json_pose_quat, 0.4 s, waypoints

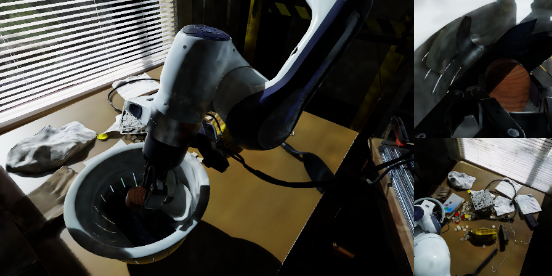R 668 190 111, 30 24 -92, -43 90 9, 52. Camera 479 465 545, 17 -74 -65, -97 -24 2
{"arm": {"position": [0.668, 0.190, 0.111], "rotation": [0.176, -0.211, 0.958, 0.084], "gripper": 0.052}}

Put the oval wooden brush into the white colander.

{"arm": {"position": [0.668, 0.199, 0.106], "rotation": [0.192, -0.210, 0.954, 0.094], "gripper": 0.070}}
